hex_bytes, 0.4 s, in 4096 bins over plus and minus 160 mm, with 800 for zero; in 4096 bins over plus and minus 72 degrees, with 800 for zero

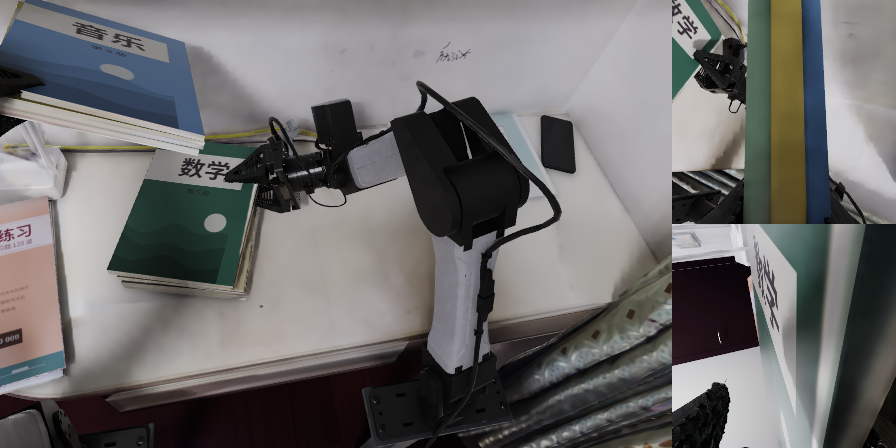R -78 670 474, -94 32 -10, 32 94 -7, 53. L -236 349 330, 60 49 64, 29 -87 39, 25. Camera 746, 10 85 52, 99 -12 0

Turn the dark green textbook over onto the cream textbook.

8057DD81D6B27FD7ED6C4800800800800800800FFF
